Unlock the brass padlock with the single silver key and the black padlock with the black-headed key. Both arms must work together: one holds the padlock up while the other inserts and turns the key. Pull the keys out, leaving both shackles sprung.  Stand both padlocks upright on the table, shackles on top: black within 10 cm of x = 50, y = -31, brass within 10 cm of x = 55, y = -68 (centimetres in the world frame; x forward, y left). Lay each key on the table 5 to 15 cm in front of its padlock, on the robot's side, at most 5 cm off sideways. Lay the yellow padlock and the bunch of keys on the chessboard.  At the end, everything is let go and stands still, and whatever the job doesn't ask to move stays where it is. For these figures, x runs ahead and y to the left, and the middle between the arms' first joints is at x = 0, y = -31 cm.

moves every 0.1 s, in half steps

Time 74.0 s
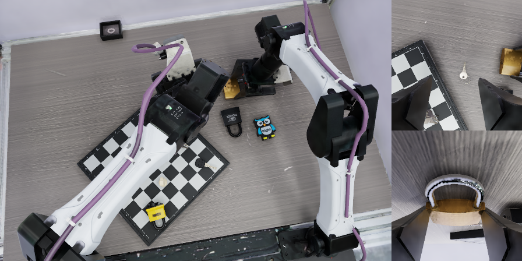C574 R532688337475597494516498401066 L493649320480566572594492534058

L514564502485480508500
L508566501485478510500
L513564508487476508500
L509558505489480510500
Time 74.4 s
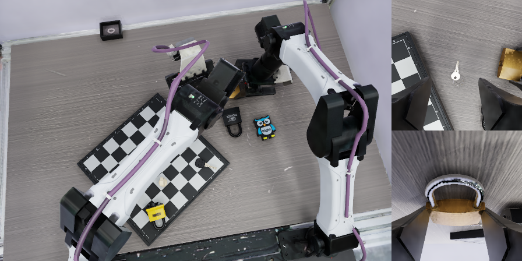C574 R532688337475597494516498401066 L498659323475571566591495541058

L499560492487482510500
L488550488490484512500
L487536494493484509500
L487532496495486509500
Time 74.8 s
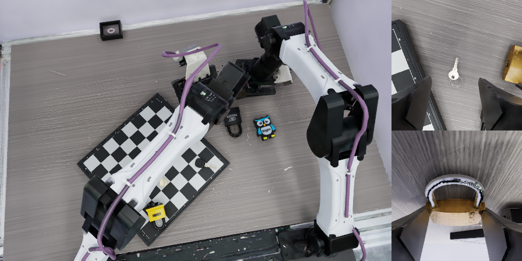C574 R532688337475597494516498401066 L500667323471574561589498545058

L487532494495488509500
L485528492495490511500
L485522494495490511500
L487518496497490508500
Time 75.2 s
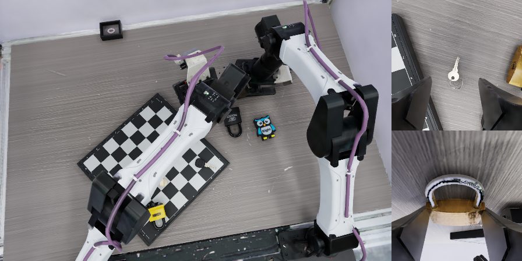C574 R532688337475597494516498401066 L500671323469575559588499547058

L487518496497490508500
L485522492495492511500
L485516492495492511500
L485510492497494510500
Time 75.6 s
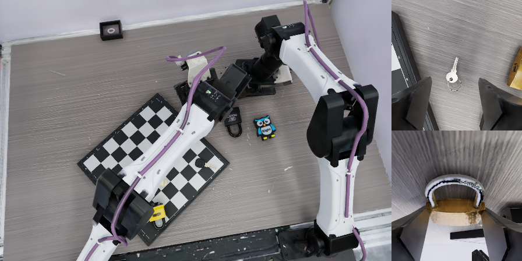C574 R532688337475597494516498401066 L500674324468576557587500549058

L485506492497494510500
L485502492499494510500
L485502492499494510500
L485502492499496510500
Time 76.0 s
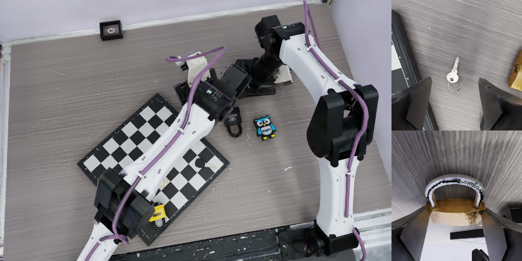C574 R532688337475597494516498401066 L500674323467576557587501550058

L487502494499496508500
L489502495499498506500
L494502497
hold
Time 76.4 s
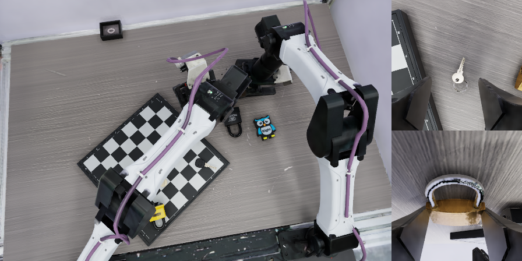C574 R532688337475597494516498401066 L499674322464575556586504551058

hold
hold
hold
L504520501500500500484
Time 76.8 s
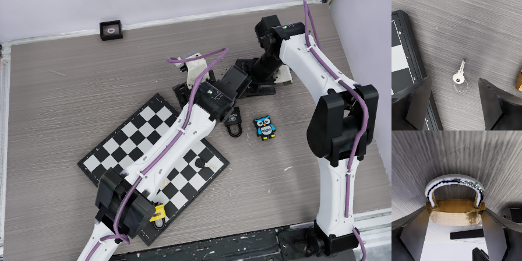C574 R532688337475597494516498401066 L498674322463574556586504551057

L508536501500498500484
L508548501500498500487
L508552501
L506550501
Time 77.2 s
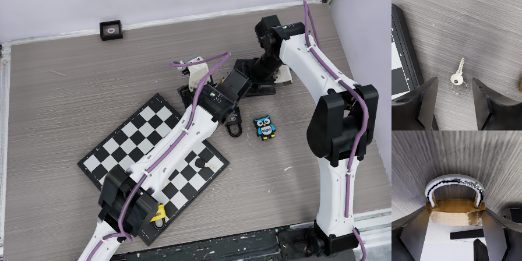C574 R532688337475597494516498401066 L499679322463575555586505552042

L505540503
L505536503
L502534502
L502532500
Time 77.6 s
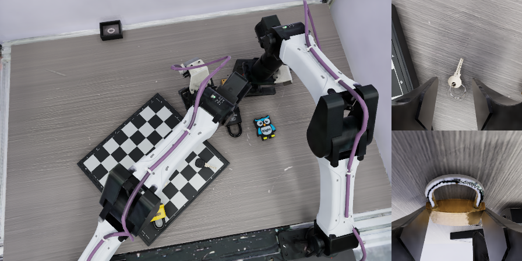C574 R532688337475597494516498401066 L500682323463574555585504552042

L500532500
L500532500
L500532500
L500526498
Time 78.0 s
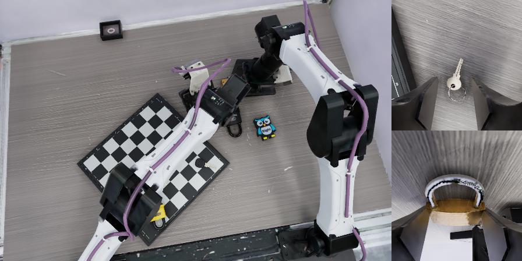C574 R532688337475597494516498401066 L500684323463574556585504552042

L500522498
L500518498
L500516498
L498516498
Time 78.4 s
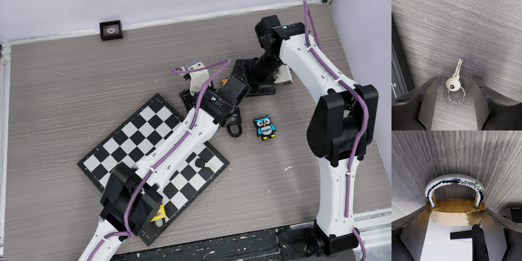C574 R532688337475597494516498401066 L500685323463574556585504552042

L498514498
L498510498
L500504500
L500504498
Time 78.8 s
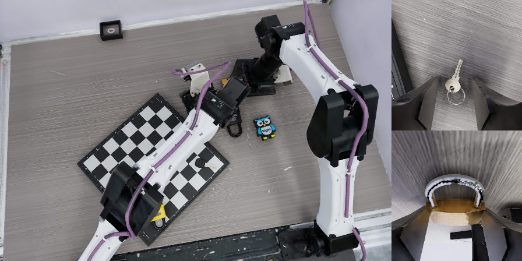C574 R532688337475597494516498401066 L500686323463574556585503552042

L497504496
L497504496
L497504496
L497504496
L499504496
